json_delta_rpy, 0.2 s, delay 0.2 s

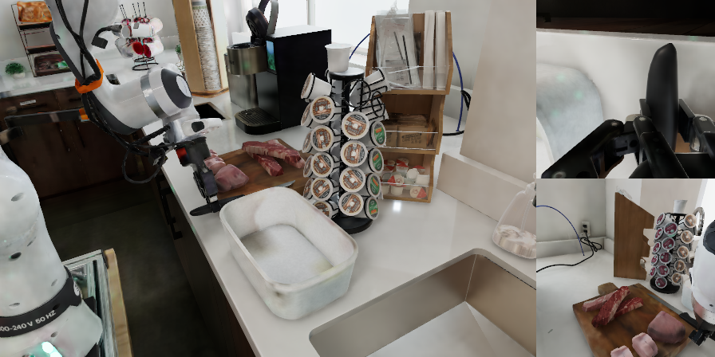R 353 156 39, 7 -50 -86, 1 87 -50, 28. Camera 199 -550 512, 34 80 -50, 90 -43 -8

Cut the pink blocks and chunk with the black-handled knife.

{"arm": {"position": {"x": -1.0, "y": 0.7, "z": 19.1}, "rotation": {"roll": 5.3, "pitch": 0.2, "yaw": 0.0}, "grip": 0.00}}
